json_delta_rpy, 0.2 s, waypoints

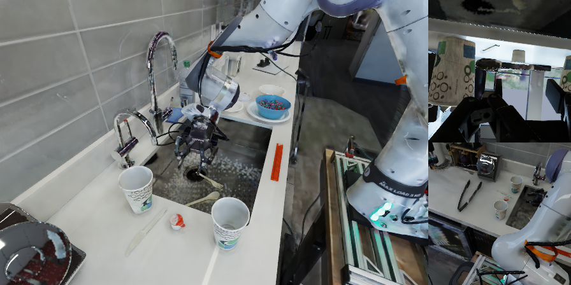R 538 155 242, -14 92 -37, -98 -19 -9, 55. Camera 321 553 692, 27 -75 -61, -92 -38 6

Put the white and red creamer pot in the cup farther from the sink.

{"arm": {"position": {"x": -50.1, "y": 15.4, "z": 8.5}, "rotation": {"roll": -14.0, "pitch": -4.3, "yaw": 6.6}, "grip": 0.56}}
